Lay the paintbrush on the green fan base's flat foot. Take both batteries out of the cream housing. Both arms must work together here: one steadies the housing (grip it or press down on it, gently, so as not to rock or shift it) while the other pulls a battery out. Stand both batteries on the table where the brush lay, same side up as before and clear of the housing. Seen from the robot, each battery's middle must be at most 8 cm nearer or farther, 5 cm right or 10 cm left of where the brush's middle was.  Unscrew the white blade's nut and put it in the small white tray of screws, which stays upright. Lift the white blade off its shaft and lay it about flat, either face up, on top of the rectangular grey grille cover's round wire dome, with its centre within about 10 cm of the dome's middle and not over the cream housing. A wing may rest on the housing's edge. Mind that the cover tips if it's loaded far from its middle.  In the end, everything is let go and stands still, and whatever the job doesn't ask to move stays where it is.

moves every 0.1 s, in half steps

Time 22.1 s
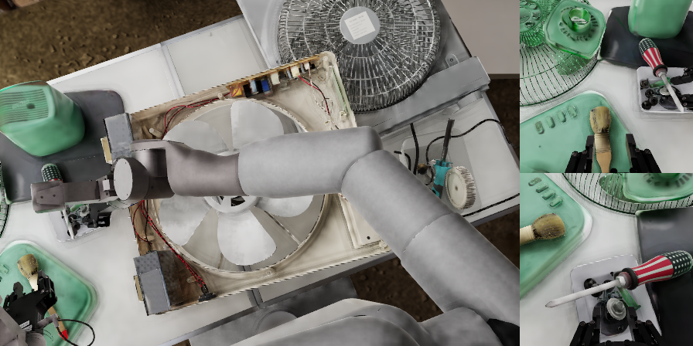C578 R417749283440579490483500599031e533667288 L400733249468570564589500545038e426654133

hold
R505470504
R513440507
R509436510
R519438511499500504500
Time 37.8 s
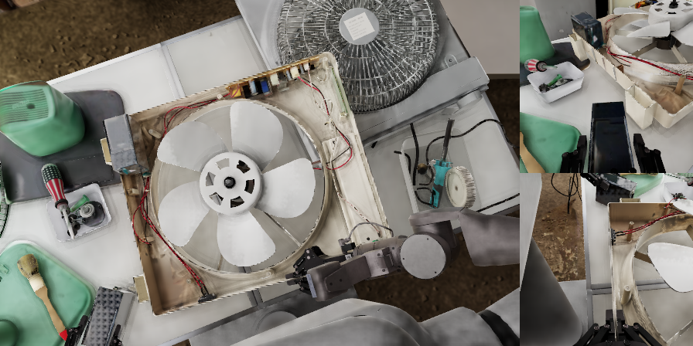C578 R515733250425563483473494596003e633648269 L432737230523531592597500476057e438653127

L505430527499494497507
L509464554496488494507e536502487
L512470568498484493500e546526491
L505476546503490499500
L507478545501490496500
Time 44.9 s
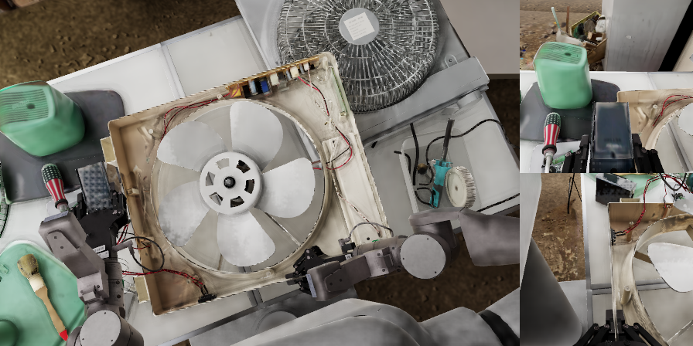C578 R515733250425563483473494596003e633648269 L433715285475541588595492531051e454690147

L494500434517496512490
L495508430507496511490
L492504427504494512490
L492500432504494512490
L492516451496496505490e493458472
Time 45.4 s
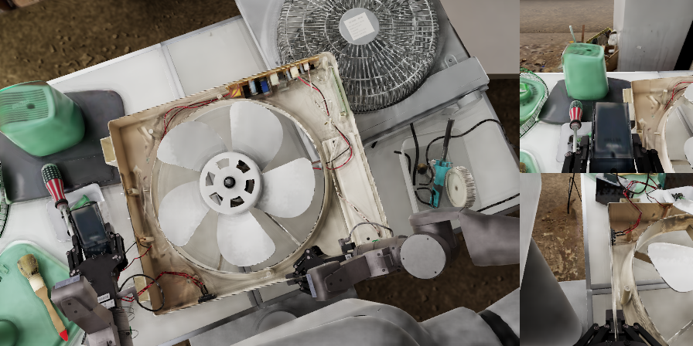C578 R515733250425563483473494596003e633648269 L432718268467533589594498535051e456674132

L492530468487498500490e488478487
L494526481487498500490
L494508492494498500490
L496506499494500498490
L496508501494500498490
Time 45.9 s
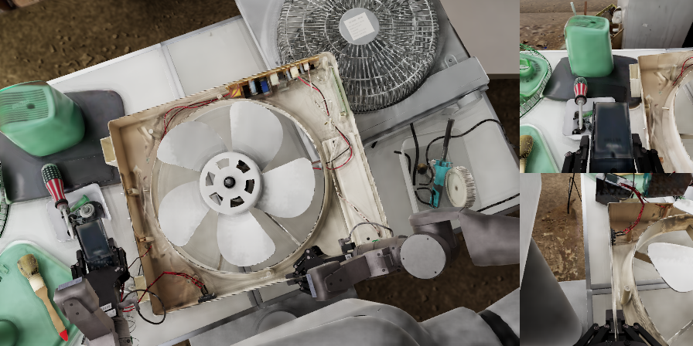C578 R515733250425563483473494596003e633648269 L431725263467543584593500536051e455672131

L495504502494500498490
L495504502496500499490
L494500504496500499490
L492504504496500499490
L492502504496500501490
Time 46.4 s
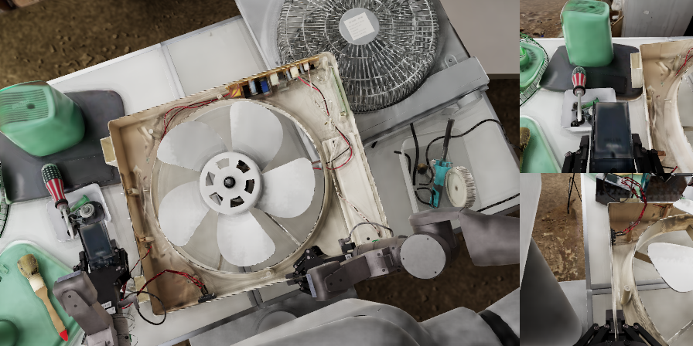C578 R515733250425563483473494596003e633648269 L431729262469550581593499536051e455673132

L493500502
L494494504
L494492504
L495492502
L496494501
L495494502
L495494502
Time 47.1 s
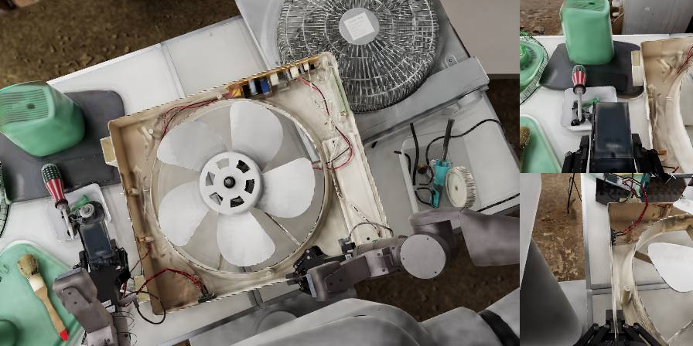C578 R515733250425563483473494596003e633648269 L431730263469550581593500536051e455674132

L496494501
L497494501
hold
hold
hold
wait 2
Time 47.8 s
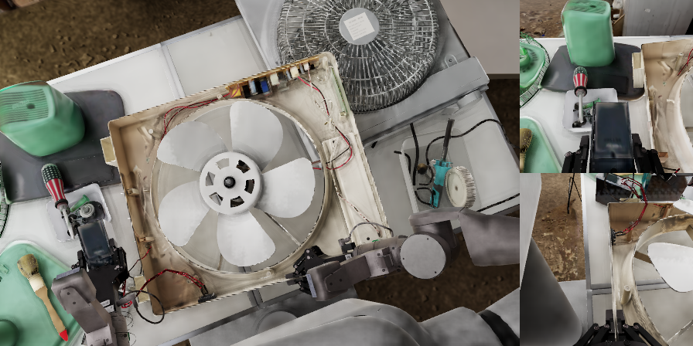C578 R515733250425563483473494596003e633648269 L430729263468550581593500536051e455674132

L501518498491500497490
L501534496486500493490
L499524497491500495490
L496524499
L497528497
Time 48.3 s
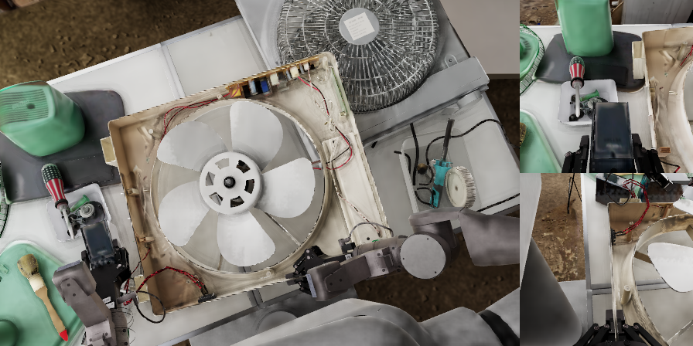C578 R515733250425563483473494596003e633648269 L431733263471555578593499535051e454676133

L499530496
L499528496
L498522495
L498522493
L496524492
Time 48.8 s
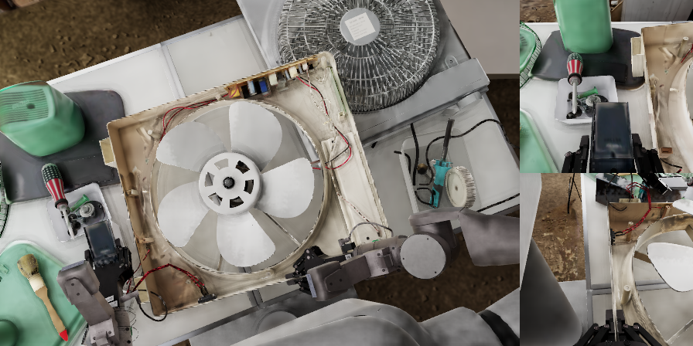C578 R515733250424563483473494596003e633648269 L431737263471555579594499535051e454677134

L496528492
L496526492
L497522490
L497518490
L497516490494498500490
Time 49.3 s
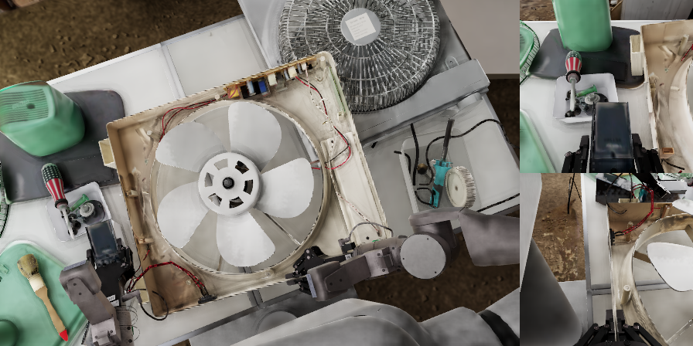C578 R515733250424563483473494596003e633648269 L431738264471555579594499535051e454678135

L495516490494498500490
L495514490
L495514490
L495514490
L495516490
L495516490
L495516490
L495516490
L495516490
L495516490
L495516490
L495516490
L495516490
L496516488
L496516488
L495516490
L495516490
L496510492496482501490
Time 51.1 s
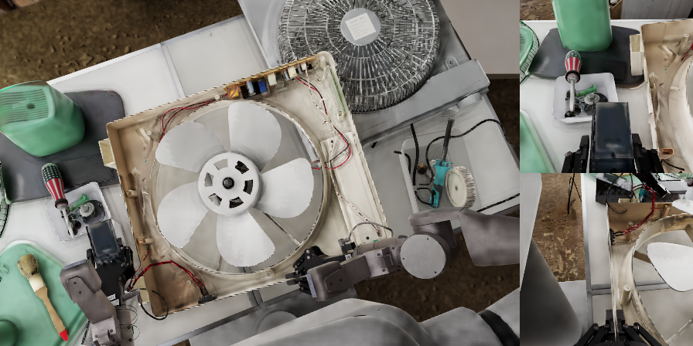C578 R515733250424563483473494596003e633648269 L431738264469555578593499538051e456679136

L498504495496468501490
L503508497496462499490
L502514494499462497490
L506518496499462496490
L506514496499462497490
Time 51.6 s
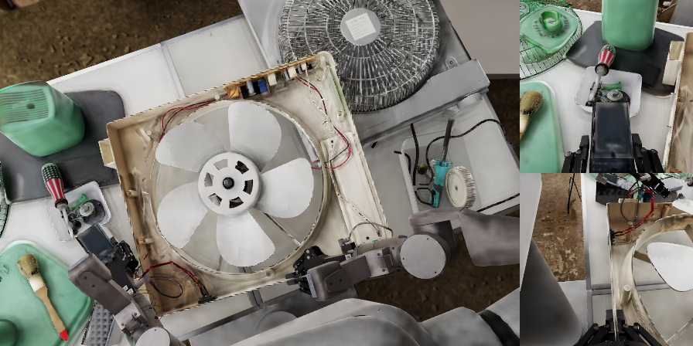C578 R515733250424563483473494596003e633648269 L429739262444555562574501567051e472686143

L508512501499478497490e513522528
L510514501499496496490e476512508
L506508502
L504506499
L504506499
